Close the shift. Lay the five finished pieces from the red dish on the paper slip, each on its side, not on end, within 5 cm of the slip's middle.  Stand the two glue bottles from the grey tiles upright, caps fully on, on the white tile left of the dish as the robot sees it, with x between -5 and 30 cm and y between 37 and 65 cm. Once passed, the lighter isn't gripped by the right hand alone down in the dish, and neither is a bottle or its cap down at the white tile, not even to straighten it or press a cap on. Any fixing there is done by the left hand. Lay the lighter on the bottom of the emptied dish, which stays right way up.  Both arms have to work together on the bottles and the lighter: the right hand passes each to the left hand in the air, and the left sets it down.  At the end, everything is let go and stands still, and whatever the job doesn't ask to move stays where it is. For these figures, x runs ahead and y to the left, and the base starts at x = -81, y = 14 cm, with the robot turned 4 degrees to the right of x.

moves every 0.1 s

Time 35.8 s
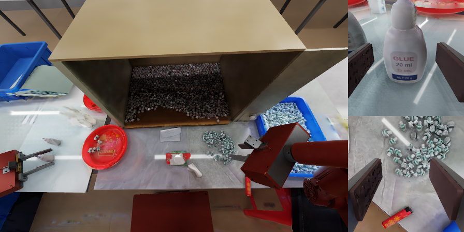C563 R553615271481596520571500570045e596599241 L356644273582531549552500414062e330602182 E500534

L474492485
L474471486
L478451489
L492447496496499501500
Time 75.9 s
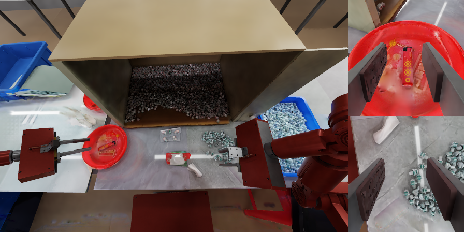C563 R539619266466594503510500600040e590603240 L410626282574558534541500409034e337605195 E500534

done
